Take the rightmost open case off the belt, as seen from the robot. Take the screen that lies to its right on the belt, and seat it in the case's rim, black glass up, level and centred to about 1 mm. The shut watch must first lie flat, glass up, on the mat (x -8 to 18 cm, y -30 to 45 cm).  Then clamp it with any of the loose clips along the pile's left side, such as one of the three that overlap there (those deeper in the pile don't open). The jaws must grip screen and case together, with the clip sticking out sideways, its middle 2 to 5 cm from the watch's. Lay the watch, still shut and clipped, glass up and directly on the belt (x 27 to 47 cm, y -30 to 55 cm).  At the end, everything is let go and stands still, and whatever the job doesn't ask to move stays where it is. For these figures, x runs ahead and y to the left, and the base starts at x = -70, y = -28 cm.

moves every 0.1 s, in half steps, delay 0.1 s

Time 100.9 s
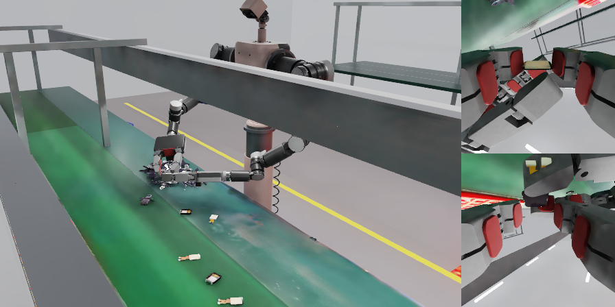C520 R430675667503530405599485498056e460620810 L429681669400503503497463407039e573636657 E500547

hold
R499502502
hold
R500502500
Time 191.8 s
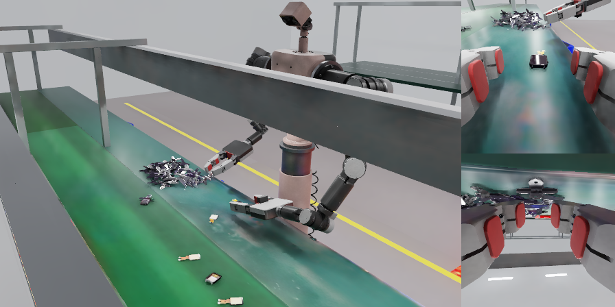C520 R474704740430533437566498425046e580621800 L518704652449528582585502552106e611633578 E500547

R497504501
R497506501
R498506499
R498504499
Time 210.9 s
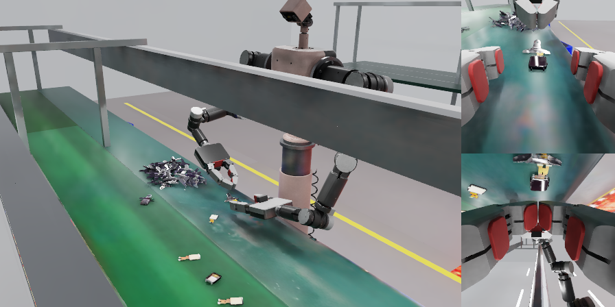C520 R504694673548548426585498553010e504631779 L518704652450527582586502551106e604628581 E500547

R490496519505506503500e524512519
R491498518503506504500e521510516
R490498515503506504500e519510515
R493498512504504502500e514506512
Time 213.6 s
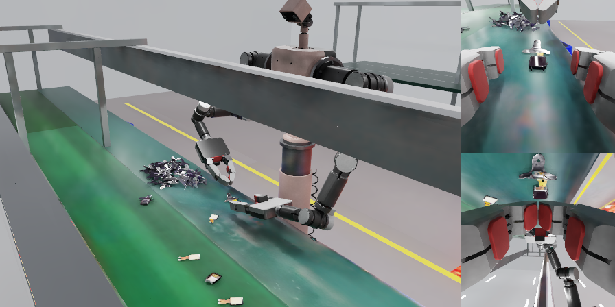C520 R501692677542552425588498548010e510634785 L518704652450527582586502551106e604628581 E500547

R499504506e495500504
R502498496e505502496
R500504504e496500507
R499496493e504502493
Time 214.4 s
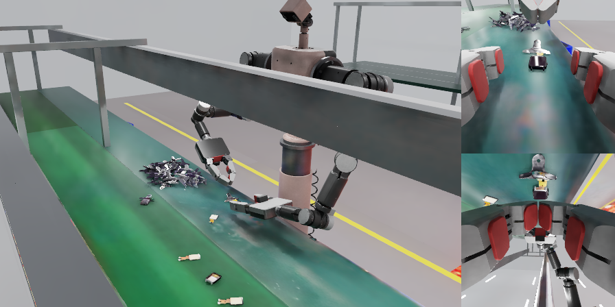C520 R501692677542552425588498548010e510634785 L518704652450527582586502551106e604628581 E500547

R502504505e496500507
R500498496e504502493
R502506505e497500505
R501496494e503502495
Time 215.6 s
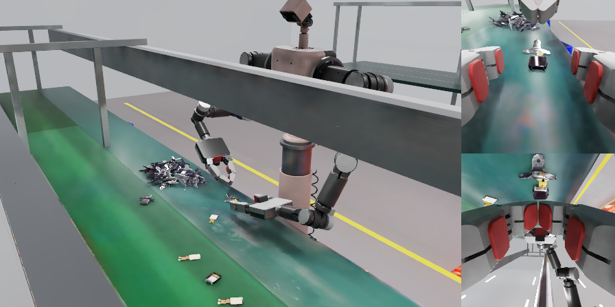C520 R501692677542552425588498548010e510634785 L518704652450527582586502551106e604628581 E500547

R501506507e497500505
R501498494e504502493
R500504504e496500507
R498496495e503502495
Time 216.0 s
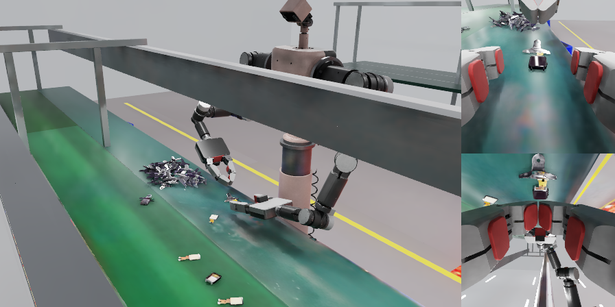C520 R501692677542552425588498548010e510634785 L518704652450527582586502551106e604628581 E500547

R501504507e496500507
R501498494e505502494
R502504505e497500505
R498496495e503502495
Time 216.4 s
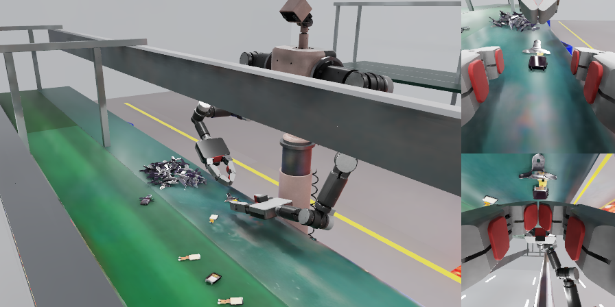C520 R501692677542552425588498548010e510634785 L518704652450527582586502551106e604628581 E500547

R500504504e495498506
R503498495e505502494
R499504506e495500504
R500498496e503502495
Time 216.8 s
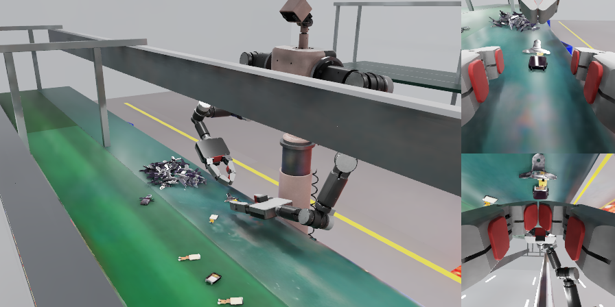C520 R501692677542552425588498548010e510634785 L518704652450527582586502551106e604628581 E500547

R502504505e496500507
R501496494e504502493
R502506505e497500505
R498498495e504502493
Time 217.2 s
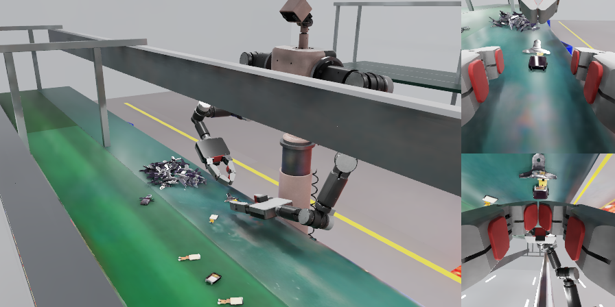C520 R501693677542552425588498548010e510634785 L518704652450527582586502551106e604628581 E500547

R501504507e495498506
R501496494e505502496
R500504504e495500504
R498496495e504502493
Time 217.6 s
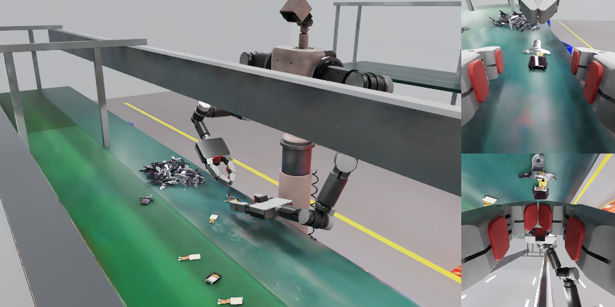C520 R501692677542552425588498548010e510634785 L518704652450527582586502551106e604628581 E500547

R501506507e496500507
R501498494e503502495
R500504504e495500504
R500496496e504502493
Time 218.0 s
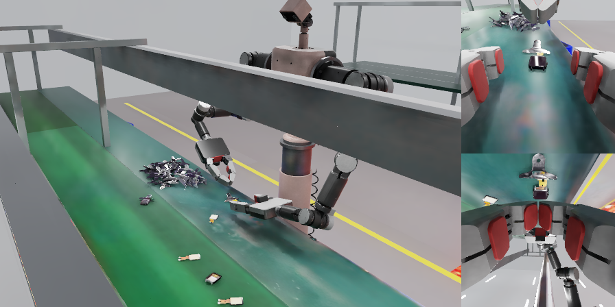C520 R501692677542552425588498548010e510634785 L518704652450527582586502551106e604628581 E500547

R502504505
R501498494
hold
hold
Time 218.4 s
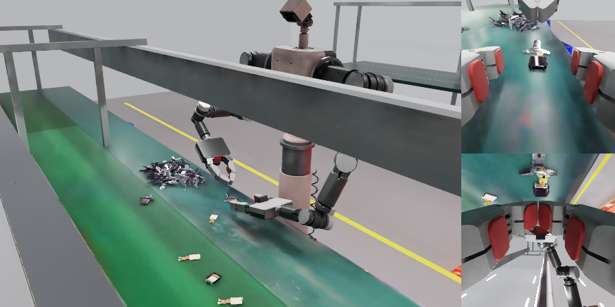C520 R501693678542553426588498548010e510634784 L518704652450527582586502551106e604628581 E500547

hold
hold
hold
hold
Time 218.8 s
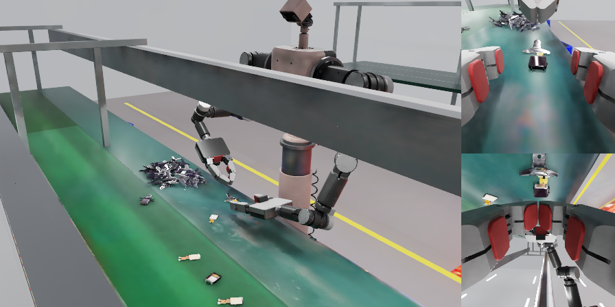C520 R501693678541553426588498548010e510634784 L518704652450527582586502551106e604628582 E500547

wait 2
L498500504
L497500505
L498502504
L498502504
L497500505498500499500
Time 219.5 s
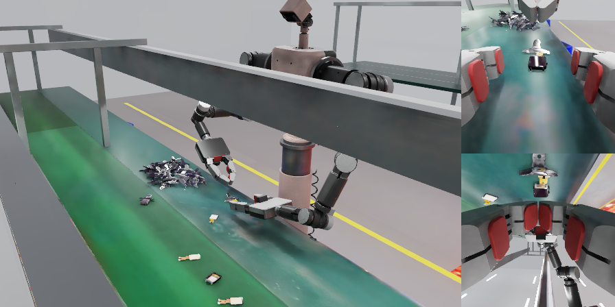C520 R501693678541553426588498548010e510634784 L518704653450528582586502551106e604629582 E500547

L497502505e511504497
L498502504
L498502504
L498500504498502499500
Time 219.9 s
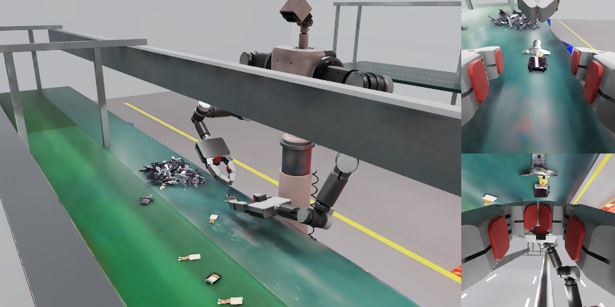C520 R501693678541553426588498548010e510634784 L517704654450528582586502551106e605629582 E500547

hold
L498502504
L498502504
L498502504
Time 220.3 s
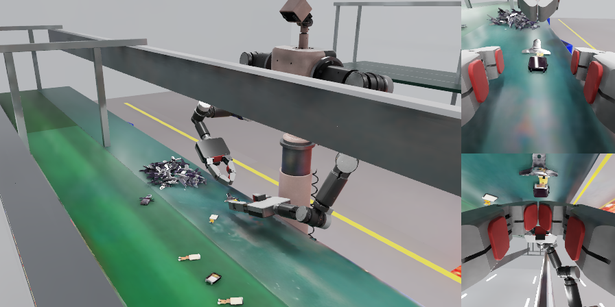C520 R501693678541553426588498548010e510634784 L516704654451529582586502551106e605629581 E500547

L498502504498500499500
L497502505e512504499
L497498505
L500502504
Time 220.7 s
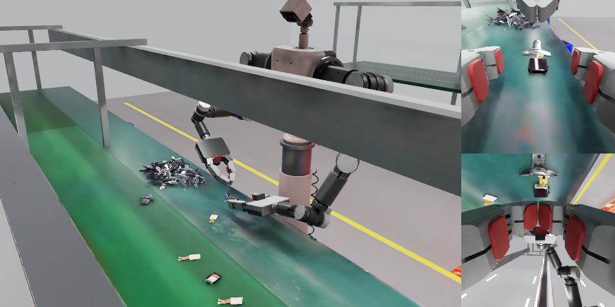C520 R501693678541553426588498548010e510634784 L516704655451530582586502550106e605629582 E500547

L498500504
L498500504498500499500
L498502504
L498502504
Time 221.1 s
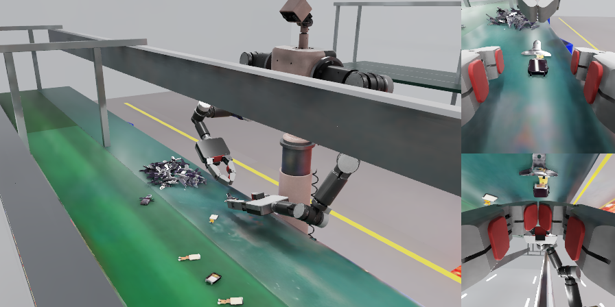C520 R501693678541553426588498548010e510634784 L515704656451531582586502551106e606629582 E500547

L498502504
L497500505498502499500
L497502505
L498502504
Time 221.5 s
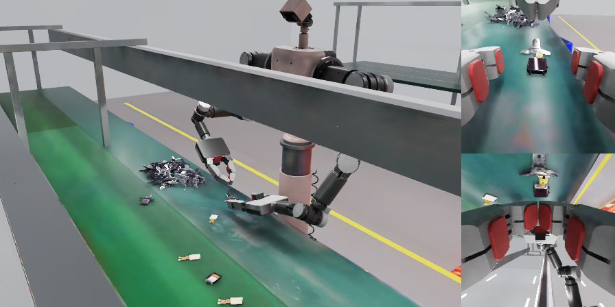C520 R501693678541553426588498548010e510634784 L515705657452532582586502550106e606629582 E500547

L499502502
L498500504
L498500504498500499500
L497500505
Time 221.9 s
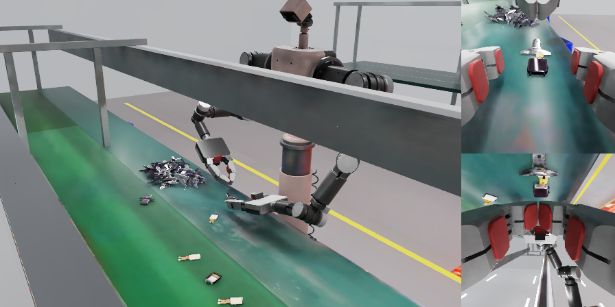C520 R501693678541553426588498548010e510634784 L514704658452532582586502550106e605629582 E500547

L497500505
L498502504
L498502504498500499500
L497502505
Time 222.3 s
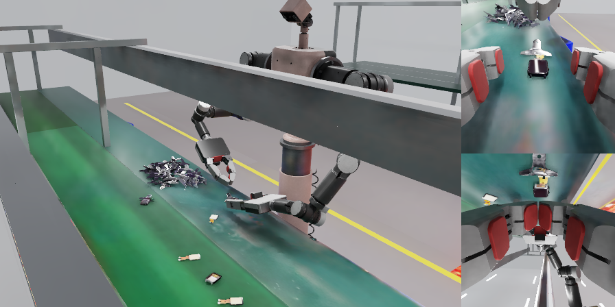C520 R501693678541553426588498548010e510634784 L513705659452533581586502550106e606629582 E500547

L498500504
L498500504
L498502504498502499500
L498502504
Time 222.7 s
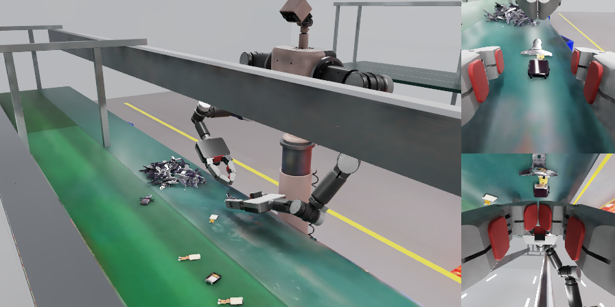C520 R501693678541553426588498548010e510634784 L514706659453534581587501550106e606629582 E500547

L498500504
L497500505
L497502505
L497502505498500499500
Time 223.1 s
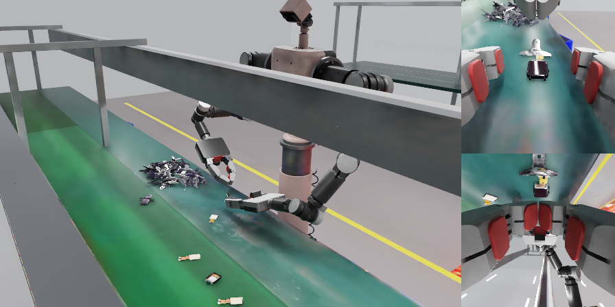C520 R501693678541553426588498548010e510634784 L513705660453534581587501549106e605629582 E500547

hold
L500500504
L498502504
L498502504
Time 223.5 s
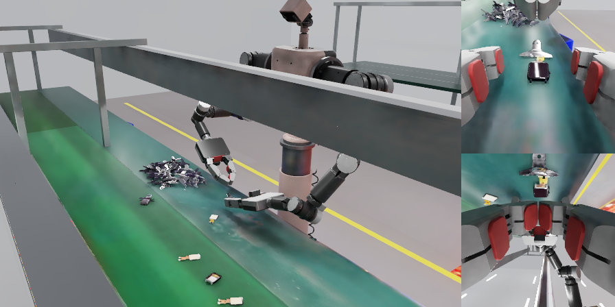C520 R501693678541553426588498548010e510634784 L512705661453535581587502549106e605629582 E500547

L498502504498502499500
L497502505
L497500505
L498500504
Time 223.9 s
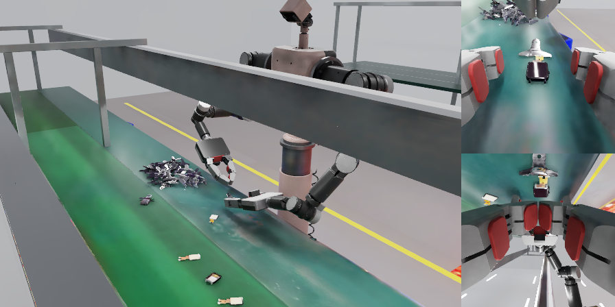C520 R501693678541553426588498548010e510634784 L512706662454536581587502549106e604629582 E500547

L498504504
L498504504
L499504502
L499504502498500499500
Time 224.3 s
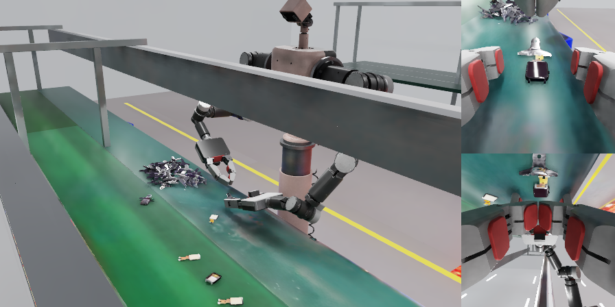C520 R501693678541553426588498548010e510634784 L512707662454536581587502549106e604629583 E500547

L498504504
L500504504
L500504500
L499502502
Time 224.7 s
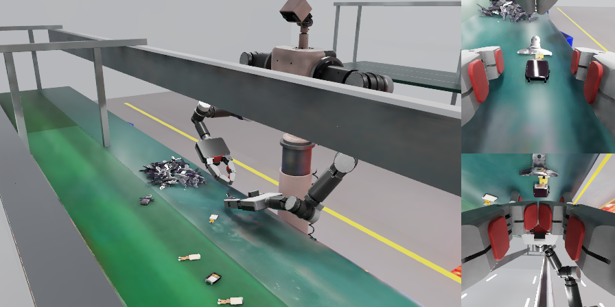C520 R501693678541553426588498548010e510634784 L512708663454537581587501549106e603629583 E500547

L500506500
L500506500
L497504501
L499504502
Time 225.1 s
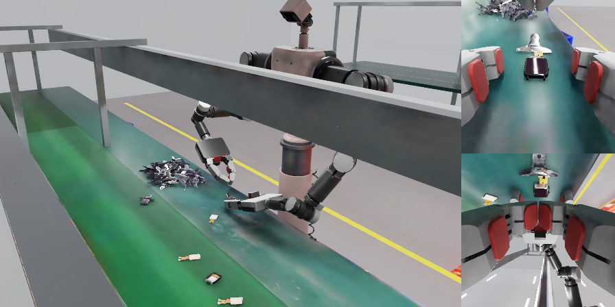C520 R501693678541553426588498548010e510634784 L512709663455537581588502548106e602629584 E500547

L500504500
L501506498
L500500500
L500500500
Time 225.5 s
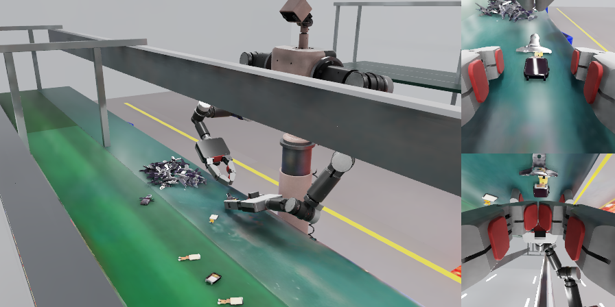C520 R501693678541553426588498548010e510634784 L511708664454537581587502548106e602629585 E500547

hold
hold
hold
hold
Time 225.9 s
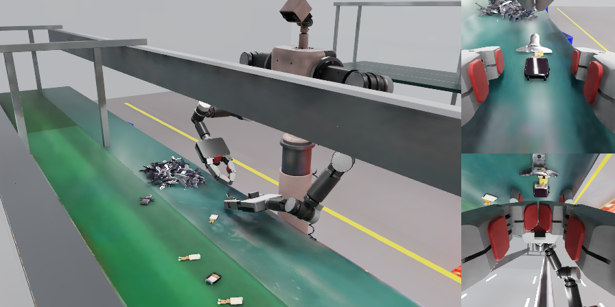C520 R501693678541553426588498548010e510634784 L512709663454537581588502548106e602629584 E500547

hold
L501500498
L502498496
L502498496
hold
L502502496
L502502496
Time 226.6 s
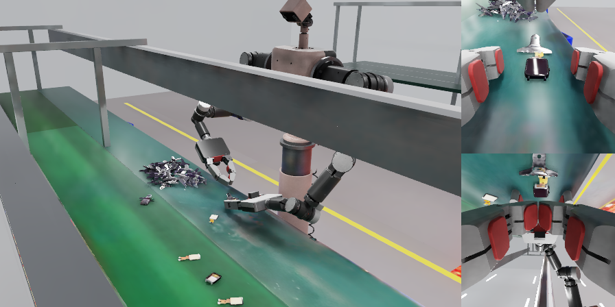C520 R501693678541553426588498548010e510634784 L512709663455537581587501548106e602629584 E500547

hold
L501502498
hold
hold
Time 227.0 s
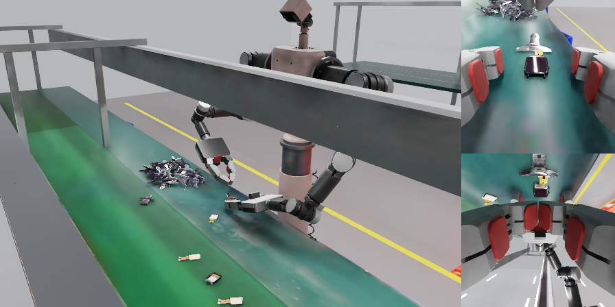C520 R501693678541553426588498548010e510634784 L512709663455537581588502548106e602629584 E500547

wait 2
L500500500500500500460
L500500500500500500460
L500502500500500500477
L500500500500500500481
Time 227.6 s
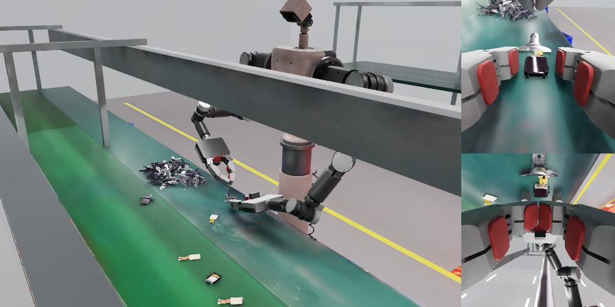C520 R501693678541553426588498548010e510634784 L512709662454537581587502548044e602629584 E500547

hold
hold
hold
hold
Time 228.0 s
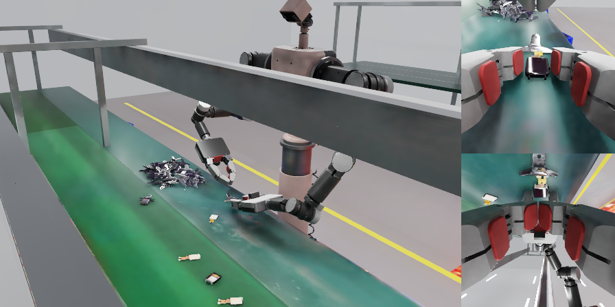C520 R501693678541553426588498548010e510634784 L512708662454537581587502548045e602629584 E500547

hold
hold
hold
hold
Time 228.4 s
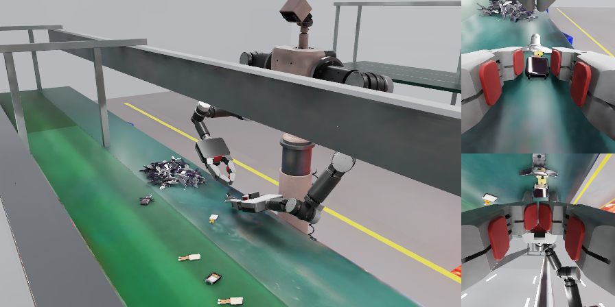C520 R501693678541553426588498548010e510634784 L512708662454537581587502549045e602629584 E500547

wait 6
L500502500500500500493
L500502500500500500493
L500500500500500500509
hold
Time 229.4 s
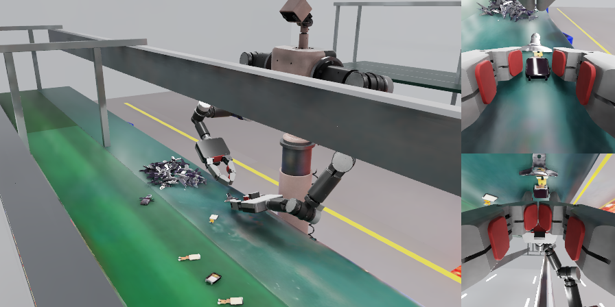C520 R501693678541553426588498548010e510634784 L512709662454537581587501549038e602629584 E500547

hold
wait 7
R499506502
R499512502
R499518502500502500500
